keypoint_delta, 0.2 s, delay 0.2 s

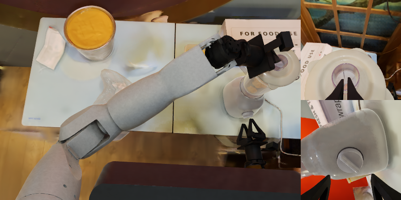R 382 1070 201, -3 15 99, -28 95 -15, 55. L 358 730 323, 86 50 11, 13 0 -99, 5. Camera 1150, 0 96 27, 100 0 0

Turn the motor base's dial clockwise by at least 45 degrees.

R490500474502497501500506499 L442481496503495494503494503
